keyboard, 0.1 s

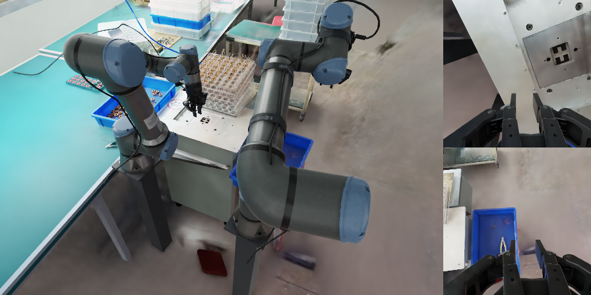R 364 541 863, 25 88 41, 86 -1 -52, 30. L -118 853 1095, 6 99 -9, 70 2 71, 25. Camera 962, 0 70 71, 100 0 0

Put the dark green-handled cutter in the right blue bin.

R> x1 L> a27 r2 w6 q5
